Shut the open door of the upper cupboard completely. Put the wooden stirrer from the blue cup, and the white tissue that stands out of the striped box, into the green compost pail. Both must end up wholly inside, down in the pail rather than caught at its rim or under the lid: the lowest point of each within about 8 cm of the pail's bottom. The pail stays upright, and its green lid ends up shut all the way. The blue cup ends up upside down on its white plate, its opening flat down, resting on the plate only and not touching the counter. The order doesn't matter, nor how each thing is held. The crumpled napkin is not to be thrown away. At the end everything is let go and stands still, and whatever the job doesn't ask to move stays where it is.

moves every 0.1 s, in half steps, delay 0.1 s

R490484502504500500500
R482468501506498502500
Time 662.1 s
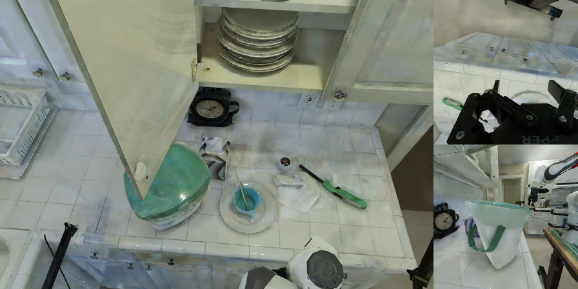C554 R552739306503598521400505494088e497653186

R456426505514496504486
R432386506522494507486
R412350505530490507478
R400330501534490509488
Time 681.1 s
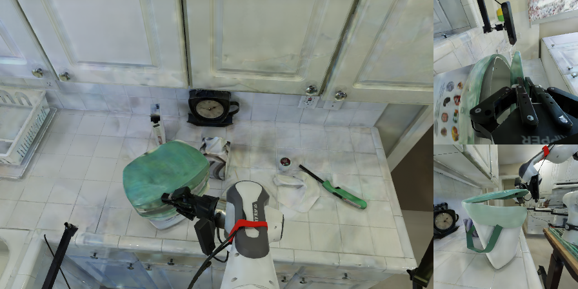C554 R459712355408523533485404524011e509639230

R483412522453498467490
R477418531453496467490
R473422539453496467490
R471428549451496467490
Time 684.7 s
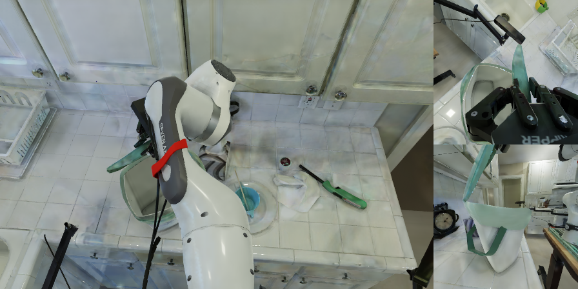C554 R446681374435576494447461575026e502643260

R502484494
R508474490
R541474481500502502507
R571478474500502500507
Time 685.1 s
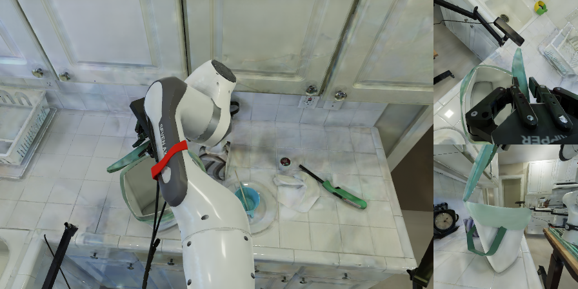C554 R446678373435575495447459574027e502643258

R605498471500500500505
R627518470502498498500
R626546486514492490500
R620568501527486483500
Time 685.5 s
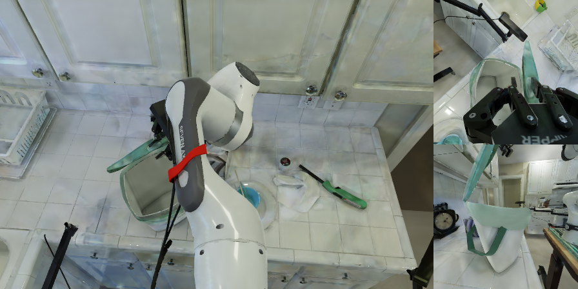C554 R460678370434575498448457574034e505642254

R603592525541478473500
R593608545551476467500
R584614558557474464500
R584614566559472462500
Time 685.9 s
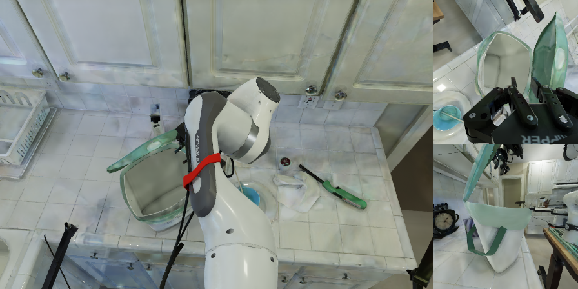C554 R475690375442581508437449558034e506641250

R582610574559472462500
R580604582557472462500
R575600594555474462500
R573596606555474462500
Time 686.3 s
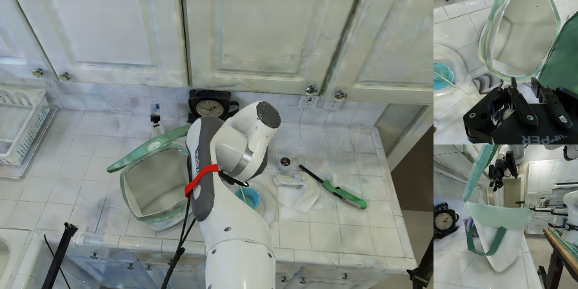C554 R487707387454584528422446533034e506641250

R569594616551474463505
R563592622549474467505
R551580613543478473500
R543568603537480477500
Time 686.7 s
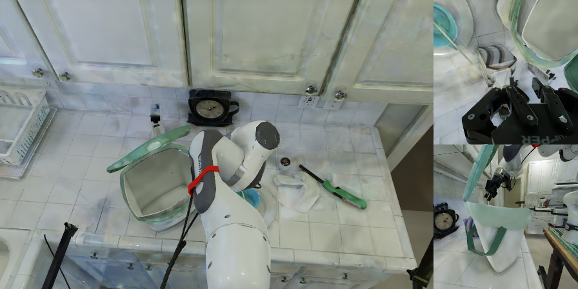C554 R498721402464581546411456509039e506642257

R532546581527486483500
R520528567520488489500
R511508550512492492500
R505496542508494496500
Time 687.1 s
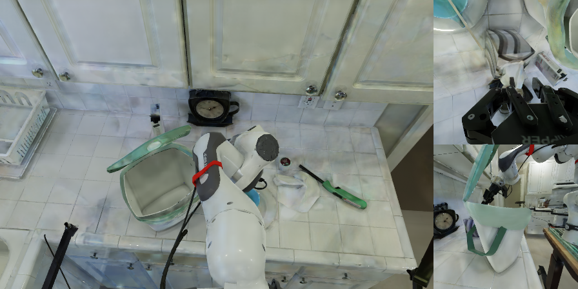C554 R503730410468578554407463498039e506645264

R501492536506496498500
R499492534506496500500
R499494532
R501496532
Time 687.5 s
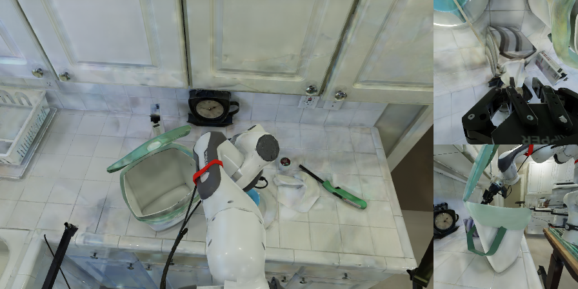C554 R503729411468577555407464496039e506646265

R501496528
R499500522
R500500512
R498500504
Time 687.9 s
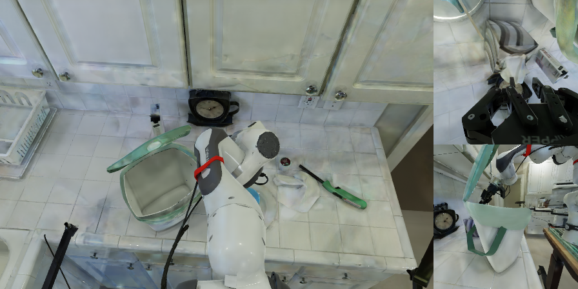C554 R503729414468577556407464495039e506647267

hold
R498496496
R498498494
R500498494
R500498494
R498498494
R498498494
R498498494
R498498494
R498498494
R498498494
R498498494
R498500494
R500500494
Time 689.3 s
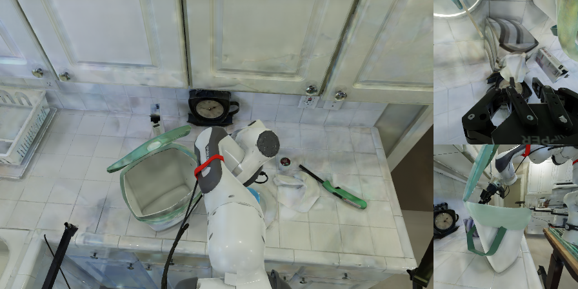C554 R503729415467576556407464495039e506647268

R500502494
R500502494
R502502494
R502502496
hold
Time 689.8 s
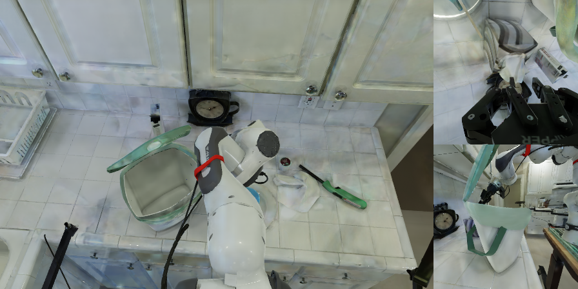C554 R503729415467576556407464495039e506647268

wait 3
R498510506
R494518512
R483540528498502498500
R475562543
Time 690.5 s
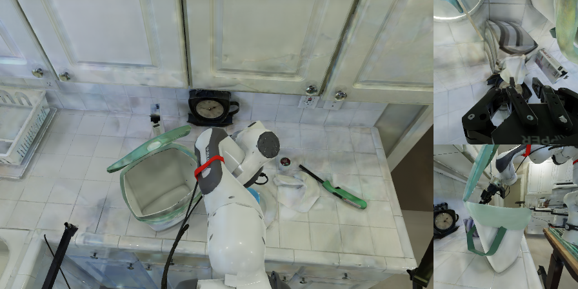C554 R503730414467577555407464495039e506647268

R470572555
R472574565
R478562569
R482550570506502498500
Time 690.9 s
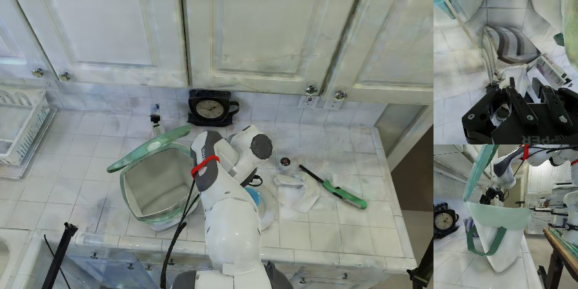C554 R499739416467578553407464495039e506650273

R486536564506502498500
R490526558506502498500
R493516548506502498500
R495510542506502496500
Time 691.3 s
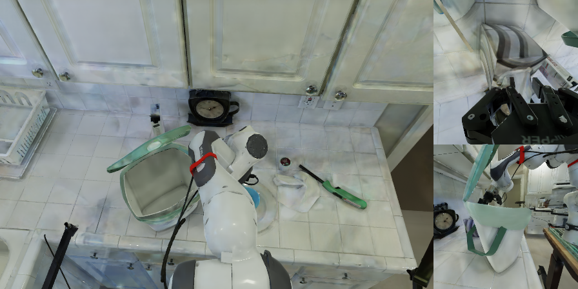C554 R497744420467578552407463496039e505653278

R495506536506502496500
R497506534506502496500
R497506534506502496461
R497508532506502496461
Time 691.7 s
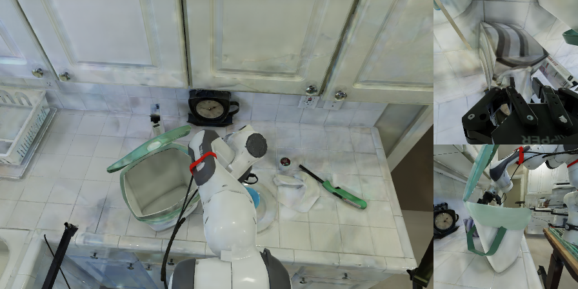C554 R497744421467578553407463495037e505654279

R497508528506502498464
R497508520504502498474
R500504512502500500483
R500500504500500500491
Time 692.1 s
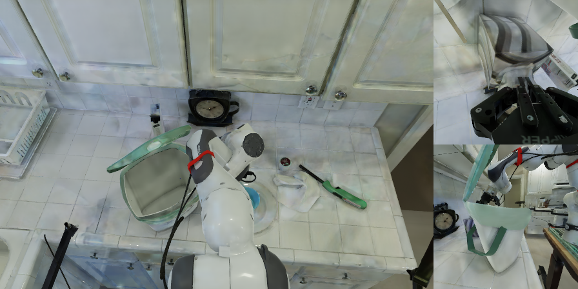C554 R497745425468577555407465496006e504655281

R502500500500500500495
hold
R502500496
R502500496
R502500496
R502500496
R502500496
R502500496
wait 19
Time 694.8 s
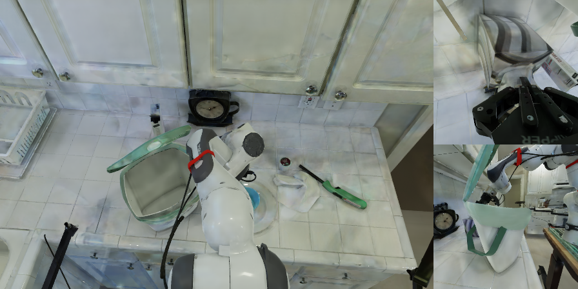C554 R497745425468577555406465496002e504655282

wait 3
R496484496
R496468494
R505436480
R511406466
R500396430492512510498
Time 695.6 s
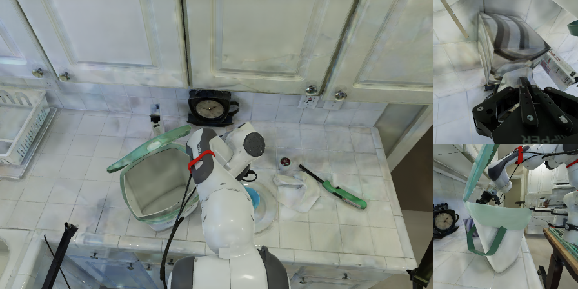C554 R498741424469577556406465495002e505653279

R485398400483524518498
R458414373475538529498
R436428356469548535498
R424438348465554539498
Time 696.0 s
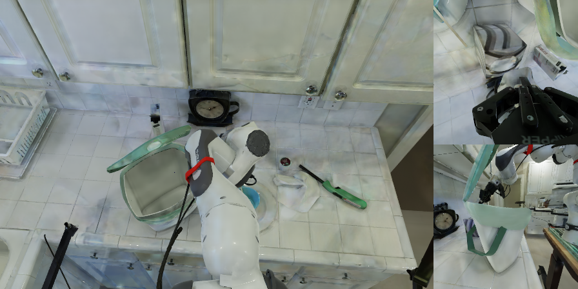C554 R496727412468577555410456509002e505646265

R422442346463556541498
R424448356465556541498
R428454366465556537498
R427490408465548527498
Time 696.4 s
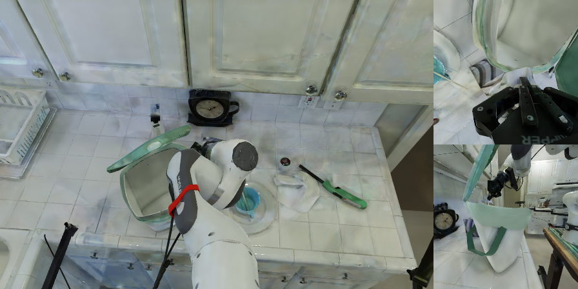C554 R484720392466579551428443540002e504640247

R424522446468538517498
R422556490468530509498
R421578522468526505498
R421588542468522501498
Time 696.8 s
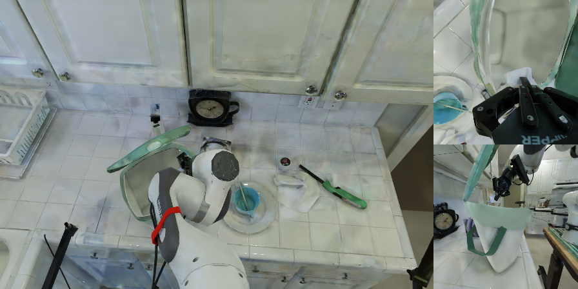C554 R473724381467584544442445561002e503639240

R422590556470520499498
R428586556476518499498
R436584552480516499498
R445580544484514498498
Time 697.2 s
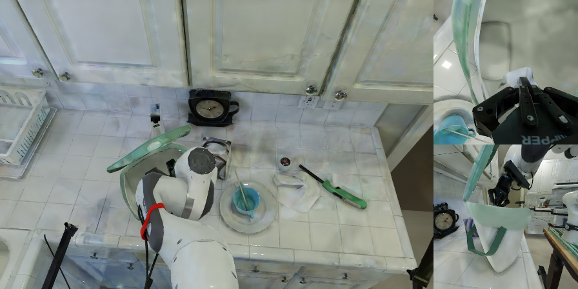C554 R463739381470590533447456572002e500641251

R449578543486514496498
R449578539488514496498
R451592533486514496498
R459572537492512496498
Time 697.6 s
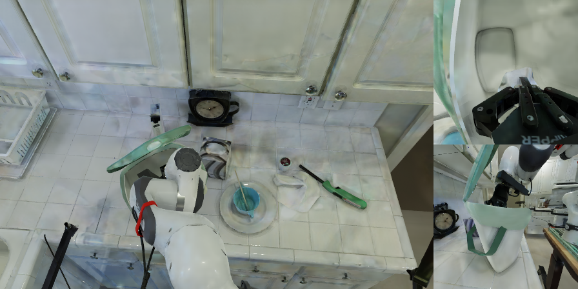C554 R457751382473593526450463578002e498644259

R465548541496510498498
R473520541498508498498
R481502539500506500498
R485494540502506500498
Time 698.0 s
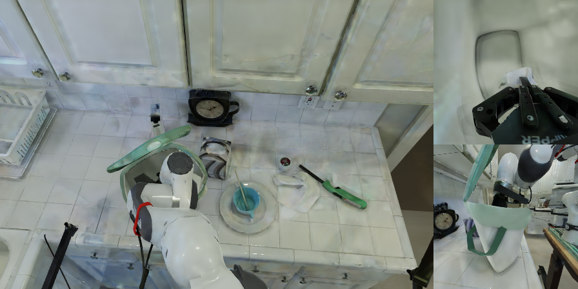C554 R453760382476594523451468581002e496646266

R487492536502506500498
R487494534502506500498
R487494534
R487496530
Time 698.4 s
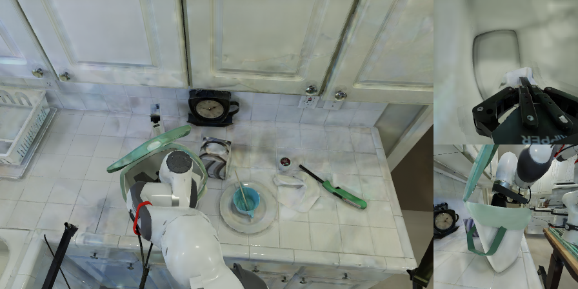C554 R453759383476594524452467581002e496647266

R491498522
R496500512
R500500506
hold
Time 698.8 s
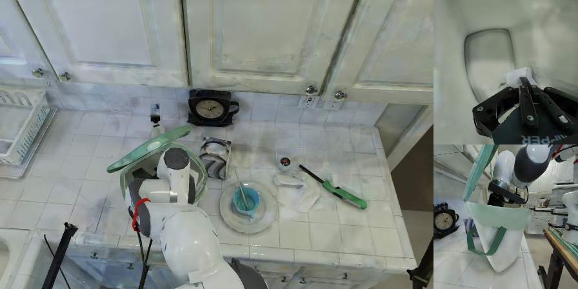C554 R451759386476594525453467582002e496648269

R502498496
R502498496
R502498494
R502498494
R502498494
R502498494
R502498494
R502498494
R502498494
R502498494
R502498494
R502498494
R502498494
R502498494
R500500496
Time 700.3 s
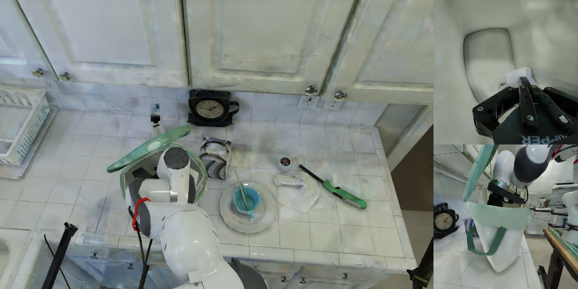C554 R452759387476594525453467582002e495648269

hold
hold
hold
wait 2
R500500502500500500516
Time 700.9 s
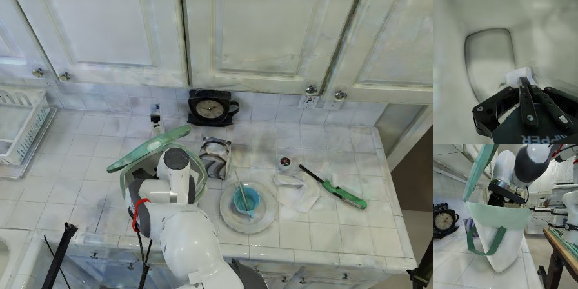C554 R452759386476594525453467582002e496648268

R500500502500500500516
R500500502500500500513
R500500502500500500505
hold
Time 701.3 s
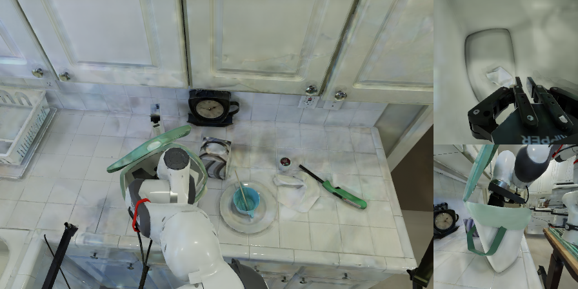C554 R452759386476594525453467582017e496648268

hold
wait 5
R506484502502498500500
R514470502504496502500
R528434503510494504500
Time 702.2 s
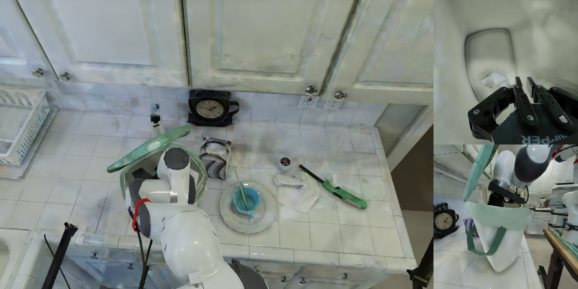C554 R452759386476594525453466582017e496647268

R542406501514490506500
R552386495516488508500
R558378490518488509500
R569378474522486507500
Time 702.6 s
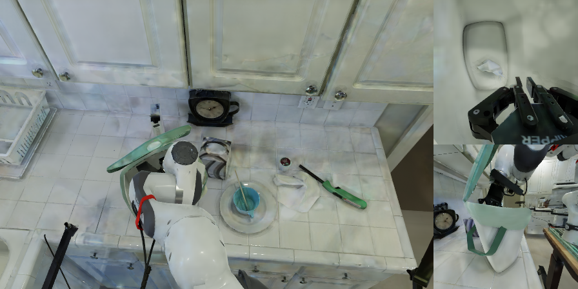C554 R458745389474591531450460577017e498644262

R577382462526484507500
R587386450530482505500
R596386443532480503500
R599416451528470495500
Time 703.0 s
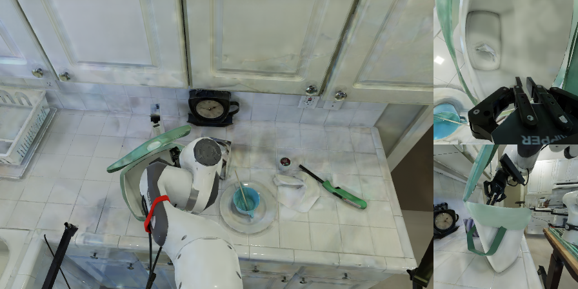C554 R469726387469586541446449567017e502640248

R597444461522460489500
R594496487513444476505
R592536513505434466505
R591560535501426460507
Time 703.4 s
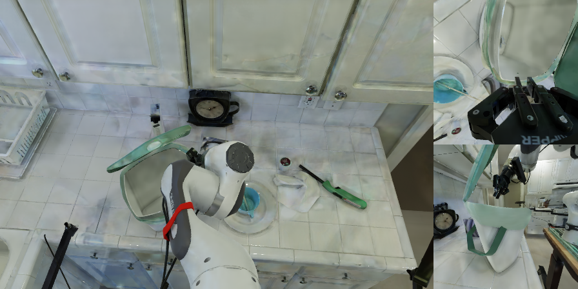C554 R485718381467584542429448548021e505639239

R592570555497424454500
R596574567497422452506
R596576573497420452500
R596574573495420452506
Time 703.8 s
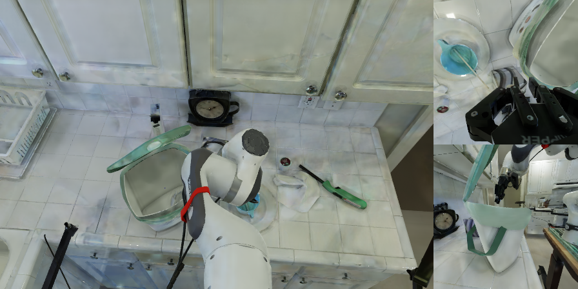C554 R499727384473592530407468517028e506640248

R596572573495422454500
R584562566497430460500
R574554560497438464500
R555540550499454474500
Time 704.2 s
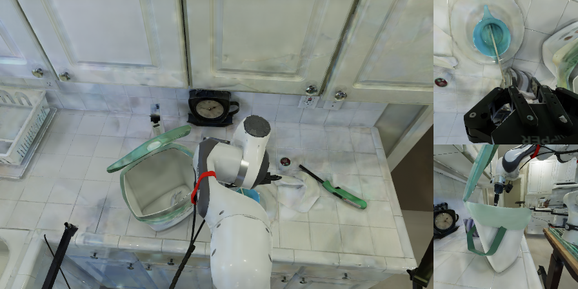C554 R512737390486597520402490481032e507644261

R539528541499466482500
R523516533498478490500
R513508524500486494500
R509506520500492498500
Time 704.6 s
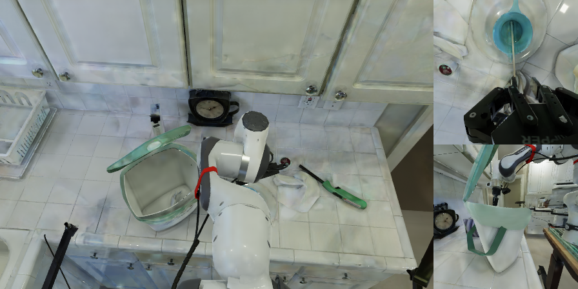C554 R517741394493598517406499466032e507647267

R507506518500494498500
R505506518
R505506518
R506506516
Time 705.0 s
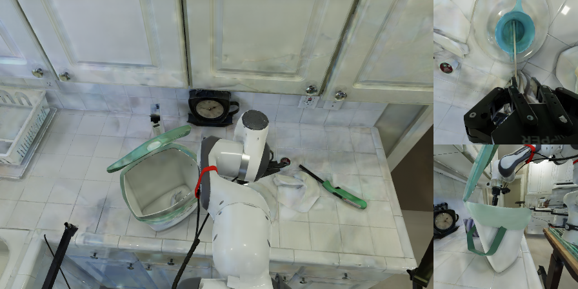C554 R518741395493598517407500464032e507647268

R502506512
R500504506
hold
hold
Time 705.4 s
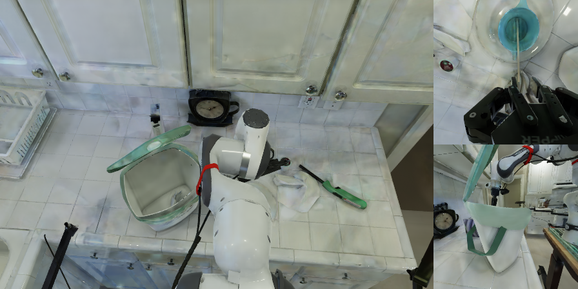C554 R519742396494598517407500463032e507648270

R498496498
R498496498
R500498496
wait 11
R498510500
R496522504
R494550514502498502500
R489574526
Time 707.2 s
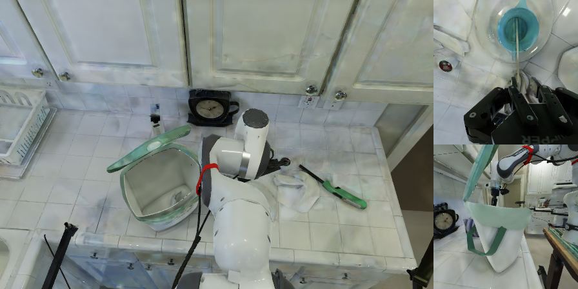C554 R518742396493598516407500463032e507648270

R491584536
R491586540
R493570536
R495552532
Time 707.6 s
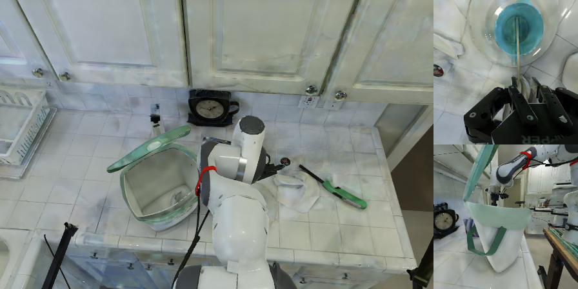C554 R517753397494599515407500462032e507650274

R497530528506500502500
R497516526506500504500
R497510524506500504500
R497508524506500504500
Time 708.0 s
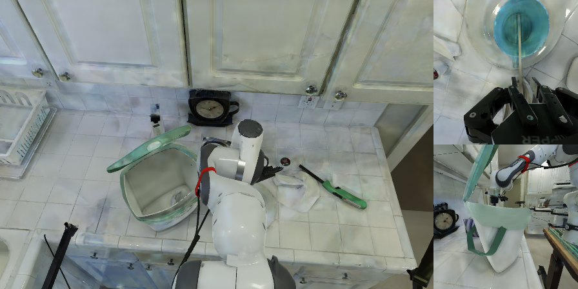C554 R517757398494599515407500462032e507652276

R495508524506500504468
R495508524506500504468
R495508522506500504471
R497508518504500502480
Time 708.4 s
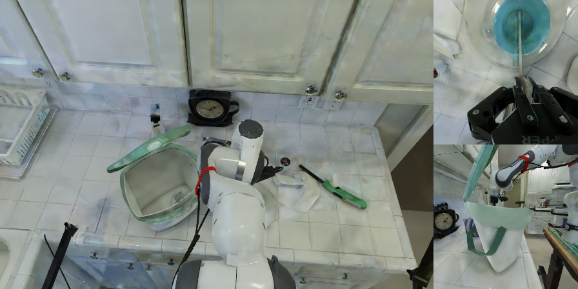C554 R517757399493598516408500462015e507652277

R500504512502500500489
R500500508
R500500504
hold
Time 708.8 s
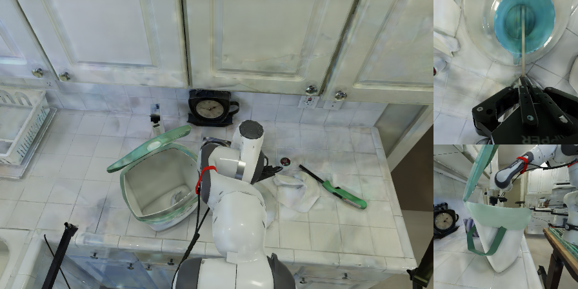C554 R517758401493598518408500462003e507653278

hold
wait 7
R500484498
R500468500
R500432498
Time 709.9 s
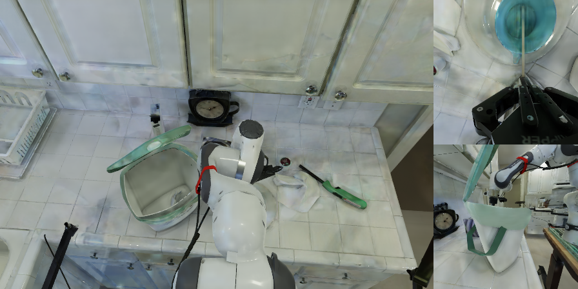C554 R517757401493598518408500462003e507653278

R500400494
R492376484498504504496
R489362476498506506496
R465364459503520520496
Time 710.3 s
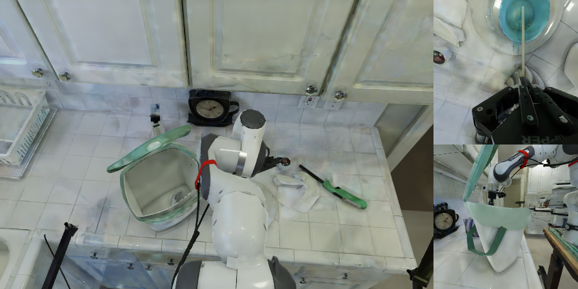C554 R516745404492598520408500461003e507651275

R442370446507530532496
R420376434511538544496
R408382421513540548496
R406384413513542550496
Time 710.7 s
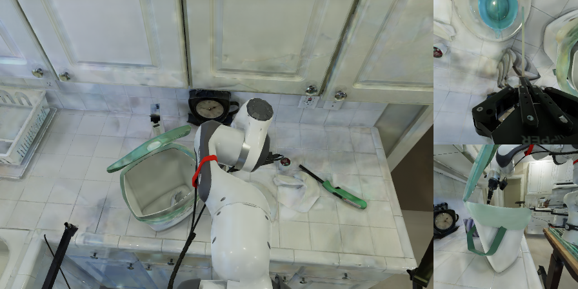C554 R507725402479594528405487473003e507646265

R406386411515544550496
R408388413517546548496
R408392413517546548496
R410426423515536542496
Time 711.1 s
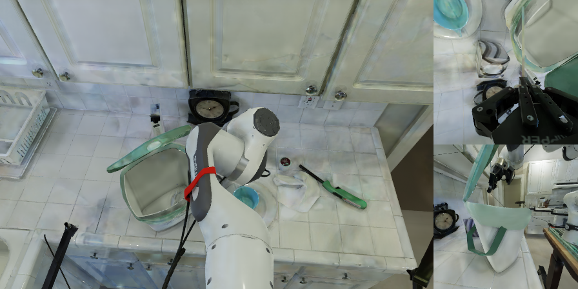C554 R493706395463583542408463490003e506641249

R414460434513528534496
R421526458509510518496
R427578478508496506496
R432610494508486498496
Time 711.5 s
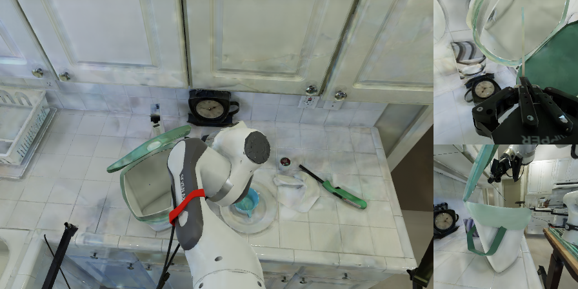C554 R479699389455572552414449496003e505639238

R436622506508480492496
R446614510512476486496
R452600509515474480496
R462582501521470475496
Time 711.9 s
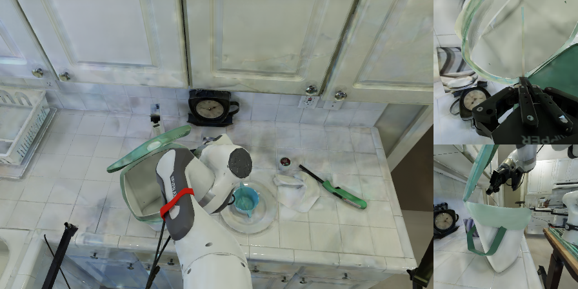C554 R469715390452572550413453484003e503639243

R468566493523468471496
R472558487525468469496
R474554483525466469496
R477556481527466469496
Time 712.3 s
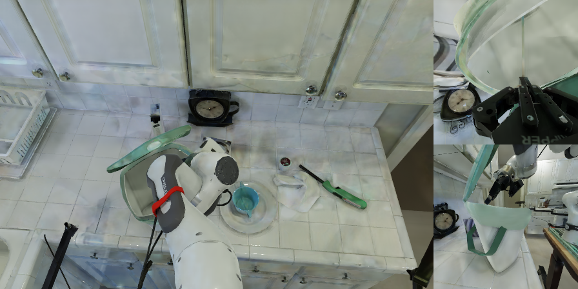C554 R464726390454573551412468465003e501640249

R477558481527466469496
R479558481525468469496
R478556483525468469496
R484544486519474475496
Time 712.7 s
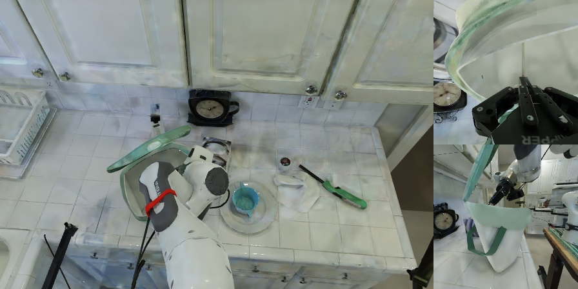C554 R460734389456573552416487447003e500641252

R488532488515482480496
R496518490510490486496
R500508490506494492496
R500504490504498496496
